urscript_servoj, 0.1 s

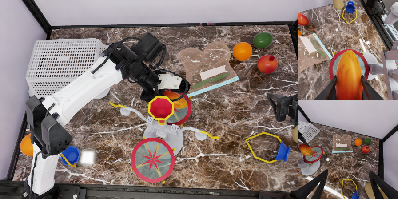R joints 21 51 62 -46 -1 -1, 269 -310 293, 77 27 -58, 33 -94 0, 95. L joints -43 128 124 -68 33 58, 303 -7 167, -19 -58 -79, -96 28 2, 42. Camera -6 -5 850, 41 8 -91, 4 -100 -7
servoj([0.3737, 0.8925, 1.0859, -0.8090, -0.0156, -0.0222]) # right
rq_move(1) # right
servoj([-0.7554, 2.2277, 2.1569, -1.1820, 0.5739, 1.0127]) # left
rq_move(141) # left

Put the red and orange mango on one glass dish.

rq_move(0) # right
servoj([-0.7656, 2.2514, 2.1155, -1.1281, 0.5715, 1.0264]) # left
rq_move(173) # left
